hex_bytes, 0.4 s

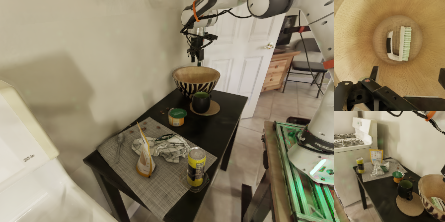R 169 333 1027, 0 100 0, 28 0 -96, 88. Camera 549, -3 55 83, 100 5 0

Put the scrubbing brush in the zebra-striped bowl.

done
